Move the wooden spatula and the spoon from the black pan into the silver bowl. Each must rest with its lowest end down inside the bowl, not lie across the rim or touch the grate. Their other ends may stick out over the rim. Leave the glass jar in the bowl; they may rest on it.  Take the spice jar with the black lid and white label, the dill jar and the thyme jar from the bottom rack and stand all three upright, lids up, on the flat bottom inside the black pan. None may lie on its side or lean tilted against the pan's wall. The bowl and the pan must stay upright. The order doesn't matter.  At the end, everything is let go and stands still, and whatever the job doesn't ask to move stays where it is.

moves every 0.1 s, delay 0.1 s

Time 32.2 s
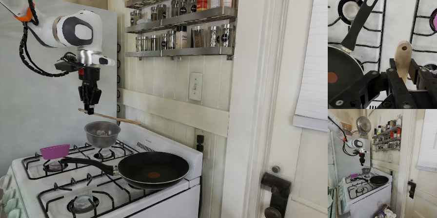C511 R431546454497600499430498572023e380444353

R471494529499508505490
R470494531498508505490
R469494532498509505490
R465494536498510505490
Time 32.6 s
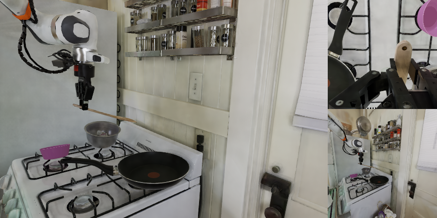C511 R423544462495600498437498577023e381444357

R470495530499508505490
R469496531499508505490
R468496532498509505490
R465496535498510505490
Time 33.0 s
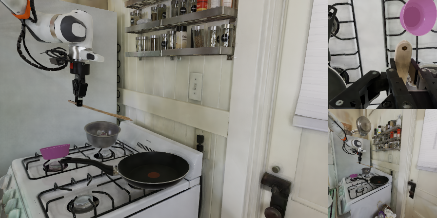C511 R415542471493600498444498583023e382444362

R470497529498508505490
R469498530498508505490
R468497532498509506490
R464496536498511506490
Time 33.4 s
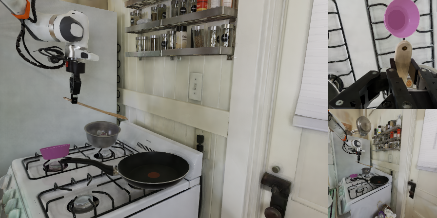C511 R406541479492600497451499587023e384445368

R470497529498508505490
R469498530497508505490
R468498532497509505490
R464497536497511505490
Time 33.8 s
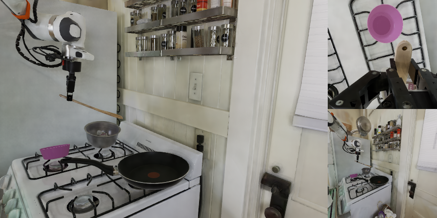C511 R398540488490599497459499591023e386446375

R470498530498508505490
R471506530497508505490
R473514531497508505490
R474519531497509505490
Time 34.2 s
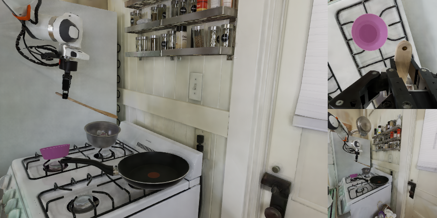C511 R390540496487599497467499595023e388448382

R481530525498506504490
R489537519499504503490
R496539514500502502490
R498530510
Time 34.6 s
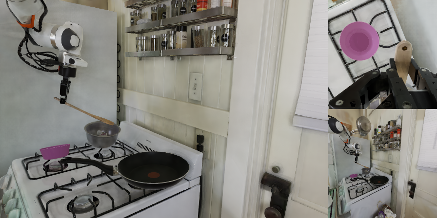C511 R385548502484599495473501596023e390451389

R500526507
R501522504
R501520503
R501520501
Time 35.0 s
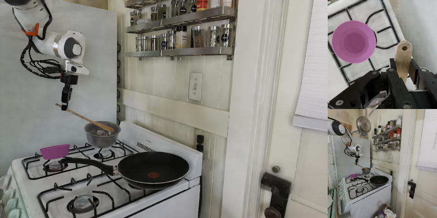C511 R386555504482598494474501596023e392453394

R502518500
R502517500
R502516500
R502515499
